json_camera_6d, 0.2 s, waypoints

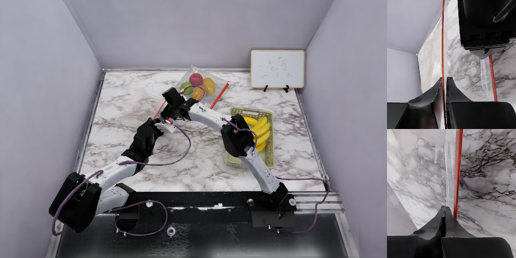R -160 -56 1063, -50 2 86, 70 59 40, 0. L -187 -39 942, 14 -72 67, 57 62 54, 2. Camera 951, 1 -49 -87
{"right": {"position": [-0.160, -0.056, 1.063], "rotation": [0.501, -0.809, 0.307, 0.703, 0.588, 0.400], "gripper": 0.000}, "left": {"position": [-0.187, -0.039, 0.942], "rotation": [0.806, -0.311, -0.504, 0.575, 0.616, 0.539], "gripper": 0.002}}

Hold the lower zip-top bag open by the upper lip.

{"right": {"position": [-0.159, -0.070, 1.037], "rotation": [0.508, -0.802, 0.315, 0.641, 0.596, 0.484], "gripper": 0.000}, "left": {"position": [-0.187, -0.037, 0.945], "rotation": [0.806, -0.318, -0.498, 0.575, 0.620, 0.534], "gripper": 0.000}}
